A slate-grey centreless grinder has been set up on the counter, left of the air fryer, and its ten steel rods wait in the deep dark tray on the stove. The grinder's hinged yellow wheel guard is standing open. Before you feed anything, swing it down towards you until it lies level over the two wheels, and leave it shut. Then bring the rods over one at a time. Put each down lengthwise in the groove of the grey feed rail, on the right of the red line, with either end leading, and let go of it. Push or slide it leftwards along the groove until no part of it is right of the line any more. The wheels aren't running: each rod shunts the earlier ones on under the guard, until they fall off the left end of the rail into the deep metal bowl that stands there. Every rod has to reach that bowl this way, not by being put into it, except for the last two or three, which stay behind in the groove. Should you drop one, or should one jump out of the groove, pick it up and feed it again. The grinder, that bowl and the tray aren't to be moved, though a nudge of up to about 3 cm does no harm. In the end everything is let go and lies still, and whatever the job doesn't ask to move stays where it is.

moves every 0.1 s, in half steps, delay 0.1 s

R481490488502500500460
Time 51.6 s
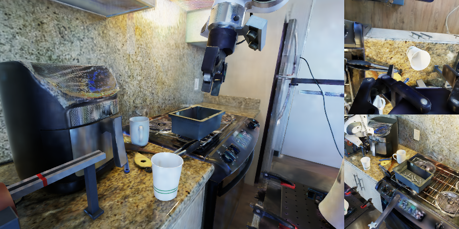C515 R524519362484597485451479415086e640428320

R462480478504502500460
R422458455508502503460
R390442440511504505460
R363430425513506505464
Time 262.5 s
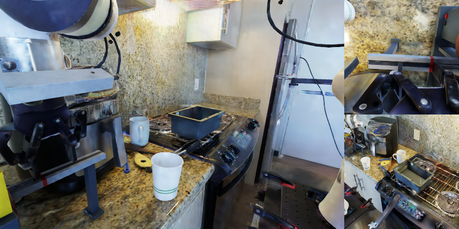C515 R443549320502600507445507417056e557447327

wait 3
R502484502
R504470504
R520448520
R536426536
R577424569500494500500
R612428595500490502500
R648442619498486502500
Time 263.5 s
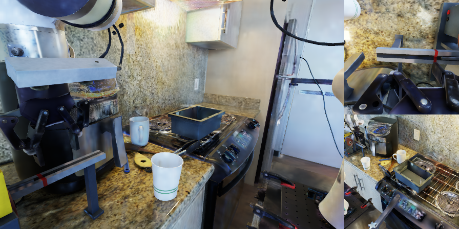C515 R446542327501600508446507416056e562443328

R667454629497484506500
R675464634497482508500
R677470632497482508500
R669474633499482510468
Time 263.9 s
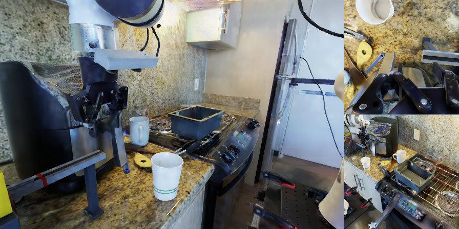C515 R464538349499600508451507413056e577432334

R661476632499482510468
R648480635499480510470
R638482638499480510479
R628484641499480512488
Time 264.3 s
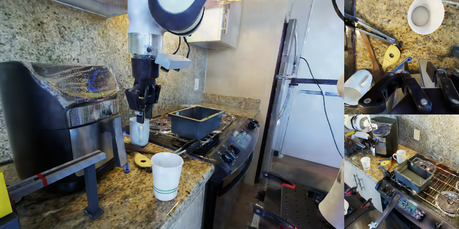C515 R483537373495600508458506409026e592426337

R619486642499480512500
R611488643499480512500
R605490640499482512500
R600490638499482512500
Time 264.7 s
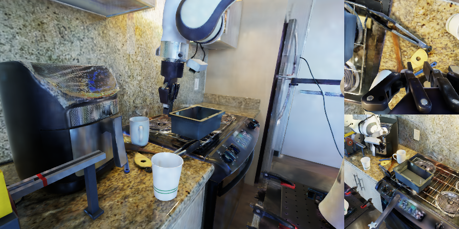C515 R499537398491599509466506406023e601425340

R596490637499482512500
R594490639498482514500
R589490640498482514500
R587492644499482512500
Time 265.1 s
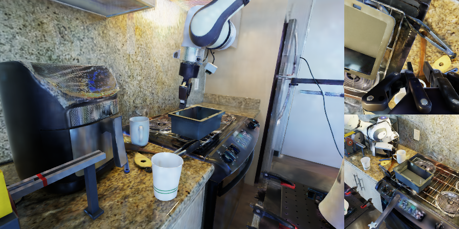C515 R514537422487599508473504404023e603425344

R582494652501480512500
R575496657503480510500
R573498663503482510500
R569500662503482508500
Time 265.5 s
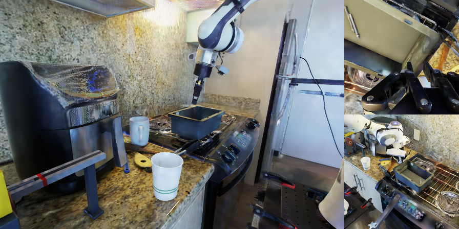C515 R528537445481598508481504402023e601426349

R569500662501482508500
R561500645499482506500
R552500632499484506500
R533498602499486506500
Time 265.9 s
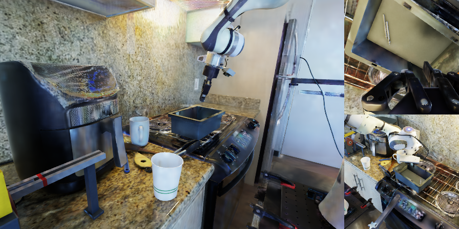C515 R541537468478597509487506401023e595430357

R520496577499488506500
R509494551497490506500
R500492534497492506500
R496490518495494506500
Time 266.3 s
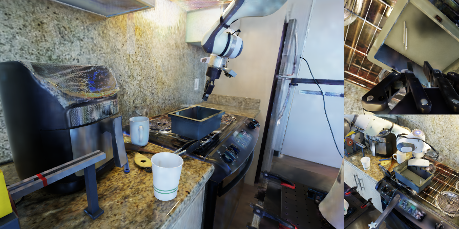C515 R545538478478597509491507401023e590434364

R493490507495496508500
R492490501495498508500
R492490497497498508500
R492490495497498508500
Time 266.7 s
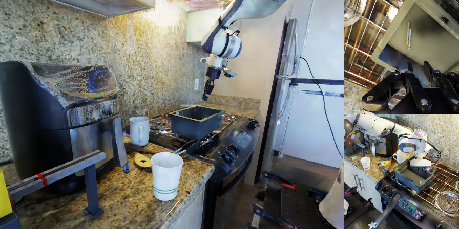C515 R545539480478597509492507401023e589435365

R492488495497498508500
R492490495497498506500
R494490495
R497494494
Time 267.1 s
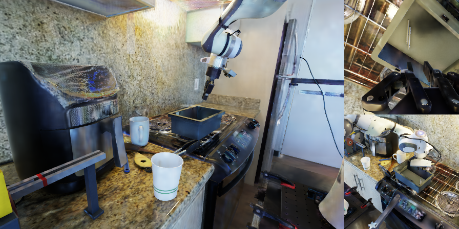C515 R544538480476597508492506400023e589435366

R497496494
R499496494
R501496494
R501496494
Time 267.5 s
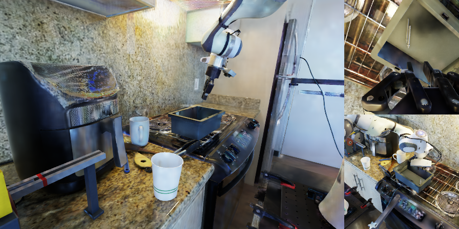C515 R544538480475597507493506400023e590435366

R502496496
R502498496
R502502496
R502502496
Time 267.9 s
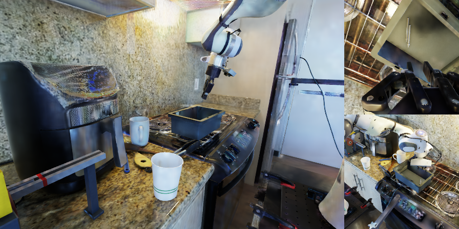C515 R544537480475596507493506400023e590435365

R502504496
R502502496
hold
hold
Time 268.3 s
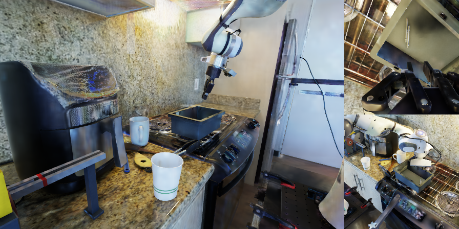C515 R544537479475596507493505400023e590435365

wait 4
R495524508
R489546511
R480586520
R472618531
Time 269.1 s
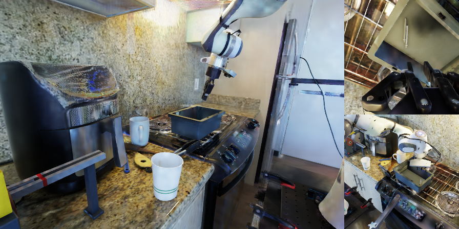C515 R543540478474596506493505400023e589436366

R470636535
R470640535
R470630535
R470616537
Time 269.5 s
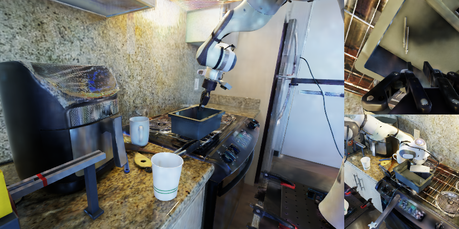C515 R539558479475597506493504400023e583442372

R474590537
R478570536
R484550534
R486538533
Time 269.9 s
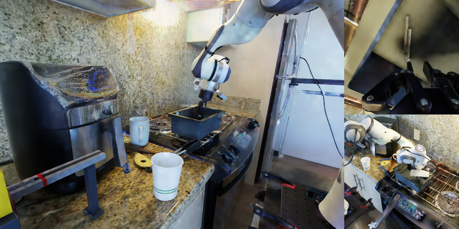C515 R536569480476597506493504400023e579447376

R487532531
R487532529
R487534527
R489538525
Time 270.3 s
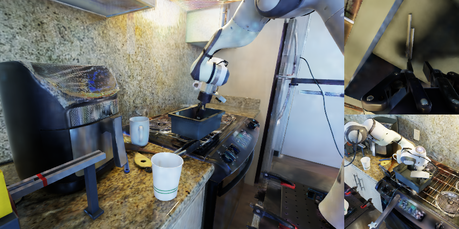C515 R535572480475597506493505400023e578449378

R491532525
R493526525
R493520525
R493516523
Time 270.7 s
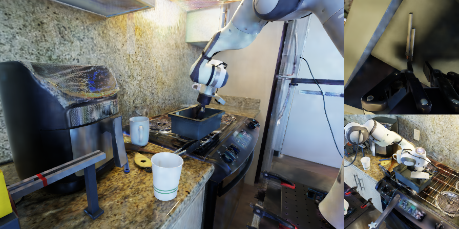C515 R535574481475597506493505400023e577450379

R493516523
R496516520
R496514514
R497508508
